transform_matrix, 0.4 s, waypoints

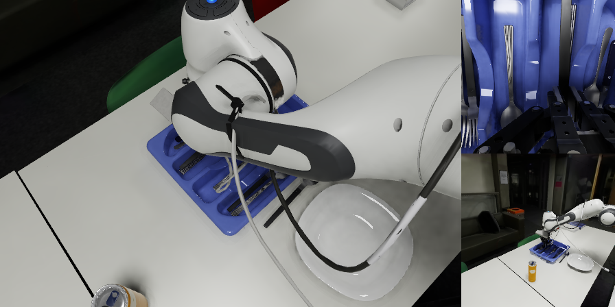R 768 35 75, 3 0 -100, 100 9 3, 12. Camera 463 258 728, 34 -29 -89, -66 -76 0
matrix: -0.086 0.996 0.028 0.768 0.996 0.086 0.005 0.035 0.002 0.029 -1.000 0.075; gripper: 0.012

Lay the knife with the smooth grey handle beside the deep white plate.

matrix: -0.516 0.857 0.000 0.648 0.857 0.516 -0.001 0.065 0.000 -0.001 -1.000 0.087; gripper: 0.000
